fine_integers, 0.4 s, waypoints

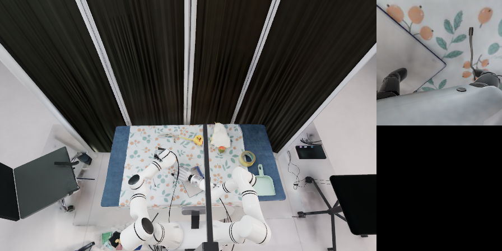R 373 76 33, 21 4 -98, 32 94 10, 99, tips -5 71 142, -10 157 140, -19 85 83, -35 87 75, -51 85 66. L 449 204 36, -50 -10 -86, 85 15 -50, 3, tips -2 99 108, 16 109 137, 24 79 93, 38 81 81, 52 81 67. Camera -86 48 1362, 54 -1 -84, -1 -100 1
37310,7638,3311,4940,28957,1072,9926,-474,7050,14199,-976,15720,13995,-1898,8531,8279,-3523,8680,7538,-5106,8512,6649,44941,20393,3602,-17653,-21095,5778,256,-199,9925,10783,1612,10923,13720,2396,7937,9274,3781,8100,8083,5194,8128,6731

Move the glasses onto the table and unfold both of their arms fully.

37413,8187,5773,4930,28988,1015,10387,-473,7159,14159,-1002,15559,14034,-1898,8532,8279,-3523,8680,7539,-5106,8512,6649,45008,20596,3588,-17643,-21070,5692,0,-193,9917,10811,1613,10930,13724,2395,7937,9271,3779,8100,8077,5194,8128,6732
